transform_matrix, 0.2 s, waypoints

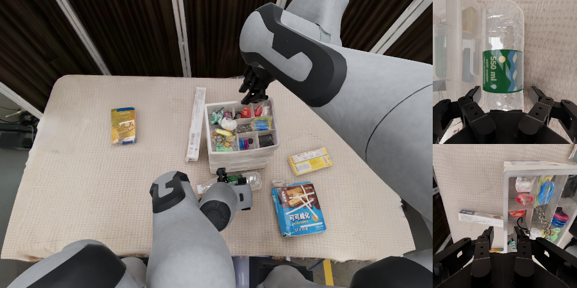R 538 -85 272, -5 34 -94, -99 -17 0, 34. L 313 -45 30, 39 -10 -92, -91 -19 -36, 80. Camera 146 -14 849, 37 1 -93, 5 -100 1
right matrix: 0.159 -0.986 -0.053 0.538 -0.926 -0.168 0.339 -0.085 -0.343 -0.005 -0.939 0.272; gripper: 0.034
left matrix: 0.136 -0.913 0.386 0.313 -0.976 -0.189 -0.104 -0.045 0.167 -0.363 -0.917 0.030; gripper: 0.080

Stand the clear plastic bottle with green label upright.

right matrix: 0.156 -0.986 -0.059 0.538 -0.926 -0.167 0.337 -0.084 -0.343 0.002 -0.939 0.271
left matrix: 0.134 -0.908 0.396 0.316 -0.978 -0.186 -0.095 -0.045 0.160 -0.375 -0.913 0.028
